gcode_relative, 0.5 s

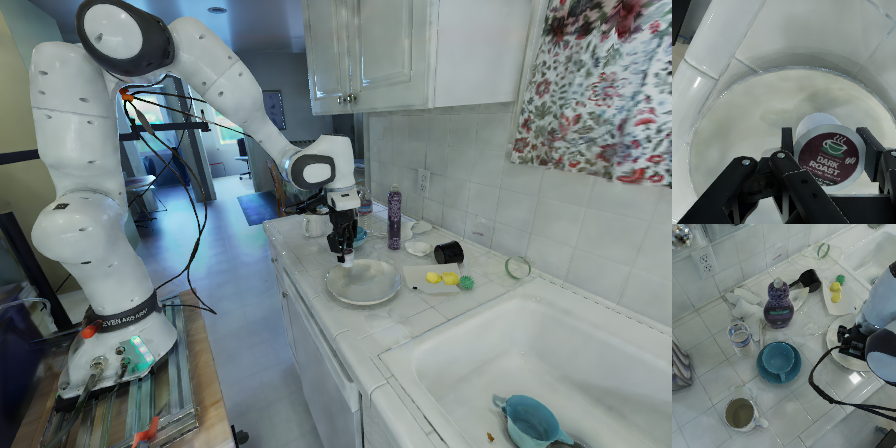R 538 -78 86, 1 -2 -100, 89 46 0, 50. Camera 158 -687 486, 47 80 -38, 85 -53 -7

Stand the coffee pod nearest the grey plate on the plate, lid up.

G91 G1 X8.2 Y-40.5 Z-14.0 A-0.1 B0.1 C0.0 S10.3
